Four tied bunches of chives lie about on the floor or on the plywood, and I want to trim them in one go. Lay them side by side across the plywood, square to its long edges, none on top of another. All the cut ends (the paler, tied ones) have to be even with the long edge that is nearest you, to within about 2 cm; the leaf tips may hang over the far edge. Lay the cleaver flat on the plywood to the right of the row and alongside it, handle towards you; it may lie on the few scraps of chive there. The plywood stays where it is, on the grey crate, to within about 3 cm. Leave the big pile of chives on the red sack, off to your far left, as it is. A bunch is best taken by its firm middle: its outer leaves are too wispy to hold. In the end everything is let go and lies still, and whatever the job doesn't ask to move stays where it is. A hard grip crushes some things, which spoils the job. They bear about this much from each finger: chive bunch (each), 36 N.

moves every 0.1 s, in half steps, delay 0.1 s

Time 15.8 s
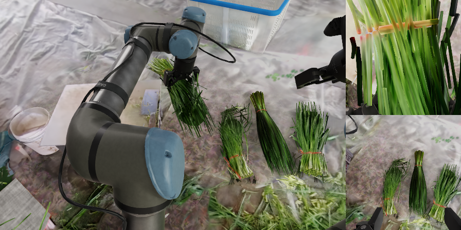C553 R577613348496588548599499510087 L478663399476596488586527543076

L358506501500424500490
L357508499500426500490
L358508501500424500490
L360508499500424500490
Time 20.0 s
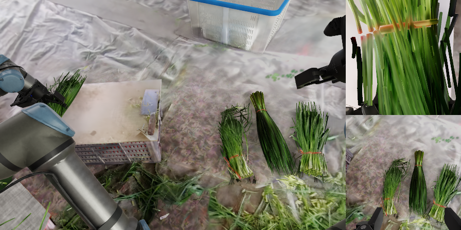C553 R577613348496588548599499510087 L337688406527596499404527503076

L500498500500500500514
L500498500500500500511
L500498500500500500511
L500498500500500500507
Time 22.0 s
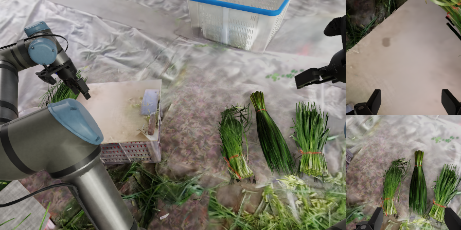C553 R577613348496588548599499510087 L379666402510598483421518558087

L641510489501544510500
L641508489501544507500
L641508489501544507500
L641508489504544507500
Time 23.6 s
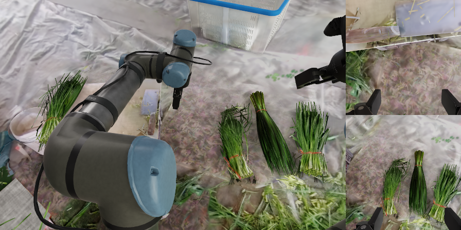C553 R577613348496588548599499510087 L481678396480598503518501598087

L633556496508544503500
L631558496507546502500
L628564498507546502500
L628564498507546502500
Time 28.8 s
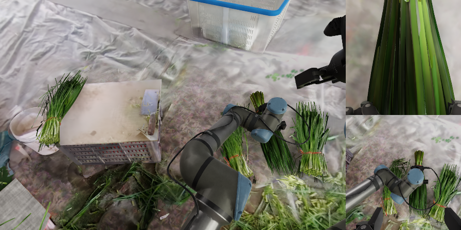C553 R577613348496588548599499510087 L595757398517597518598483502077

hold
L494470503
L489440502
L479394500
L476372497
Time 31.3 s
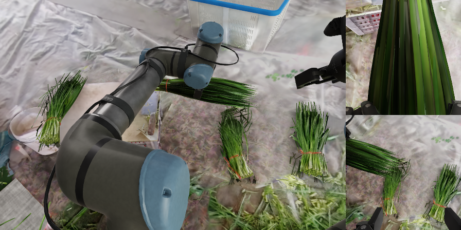C553 R577613348496588548599499510087 L499666402486597520520483596077

L357472518500444500490
L356480519500446500490
L354490523500446500490
L353494525500446500490
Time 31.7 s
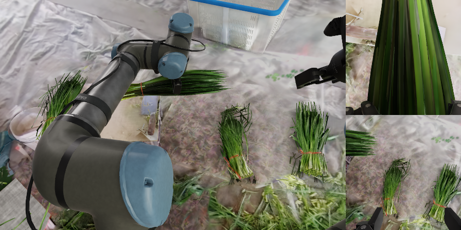C553 R577613348496588548599499510087 L473661405480597514486483598077

L354500526500444500490
L355506527501444501490
L355514527500446500490
L355514527500446500490
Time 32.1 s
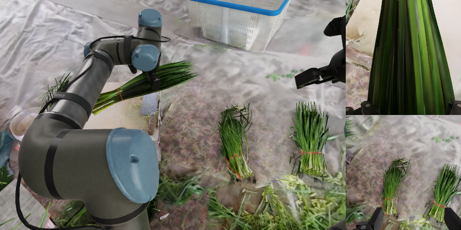C553 R577613348496588548599499510087 L446661409476597507454483587077

L355514527500446500490
L357512526500444500490
L356514525499446501490
L354514526499444501490
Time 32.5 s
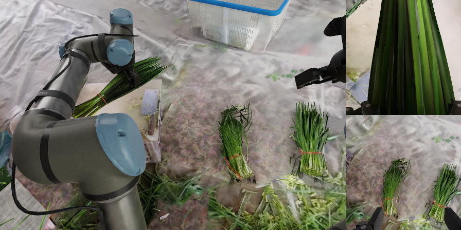C553 R577613348496588548599499510087 L420663414475597498427483566077

L355514527500446500490
L355514527500444500490
L357514526500446500490
L357514526500446500490
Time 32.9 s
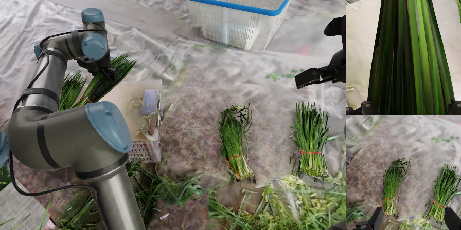C553 R577613348496588548599499510087 L394665419477597490409483537077

L358516525500448500490
L363520524499450499490
L389528517499470499490
L413532508500488500490
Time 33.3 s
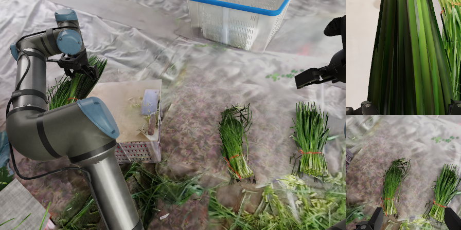C553 R577613348496588548599499510087 L372666423481597484402483509077

L457524501
L480514502
L500506500
L500506500
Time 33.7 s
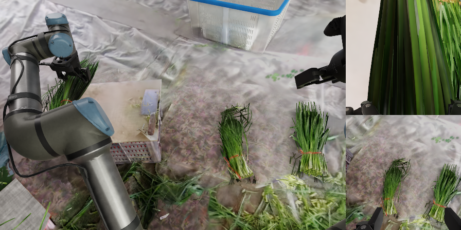C553 R577613348496588548599499510087 L361670424482597483402483504077

hold
hold
hold
L500526500
L500548500
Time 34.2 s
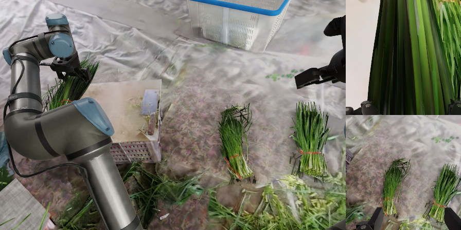C553 R577613348496588548599499510087 L360671424482597483402483504077

L500568500
L500568500
L500560500
L501548499
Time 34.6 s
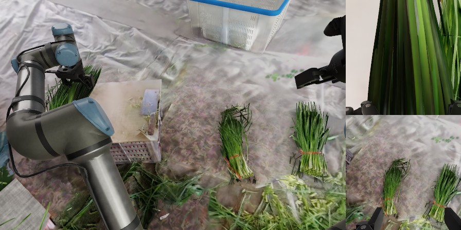C553 R577613348496588548599499510087 L360682424482597483402483504077

L500538500
L500538500
L501526501
L503514500
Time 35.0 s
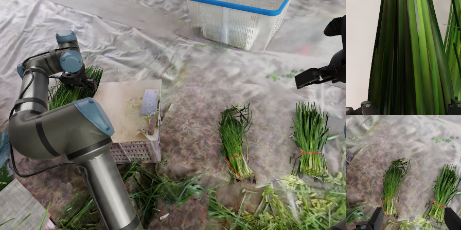C553 R577613348496588548599499510087 L360688424482597483402482504077

L501506499
L501504499
L503504500
hold
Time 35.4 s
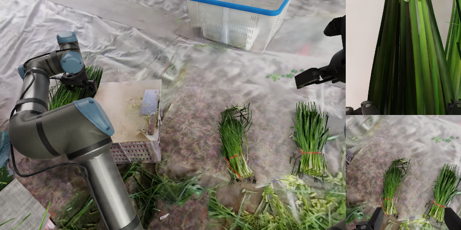C553 R577613348496588548599499510087 L360689424482597483402482504077

L501502499499500499514
L501500499499500499510
L500500500500500500510
L499500501500500500507
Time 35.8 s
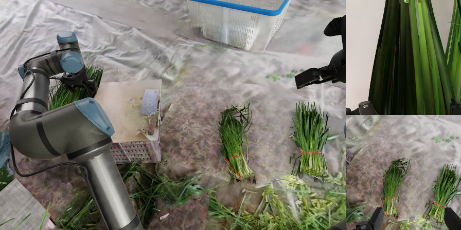C553 R577613348496588548599499510087 L361689424483597482402483504083

hold
hold
hold
hold
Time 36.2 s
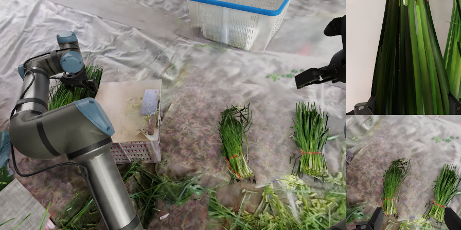C553 R577613348496588548599499510087 L361689424482597482402483504087

L506474500
L510446499
L521400500
L527372500
L561376493504502499500
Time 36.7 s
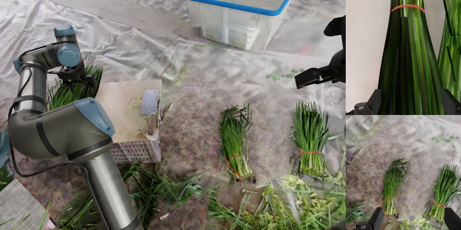C553 R577613348496588548599499510087 L363679424483597482401483504087

L590400487
L622446477504502496500
L630478475
L639502472504502496500
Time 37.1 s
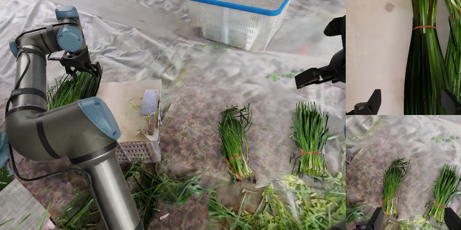C553 R577613348496588548599499510087 L379664421484597484401485505087

L640502474506502497500
L639504472504502496500
L639504472503502497500
L639504472503502497500
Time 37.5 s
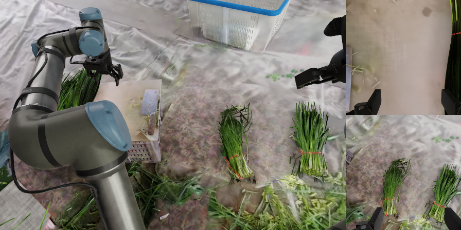C553 R577613348496588548599499510087 L401665416486598486401486505087

L639504472506502497500
L639504472504502496500
L639506472504502496500
L639504472
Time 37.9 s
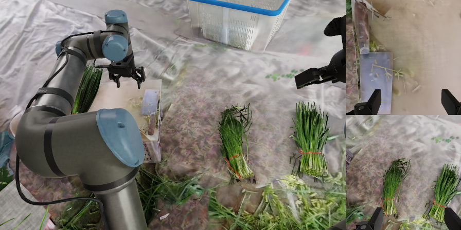C553 R577613348496588548599499510087 L430667411488599488401489507087

L638506471504502496500
L638508471504502496500
L638514471504504496500
L638520471
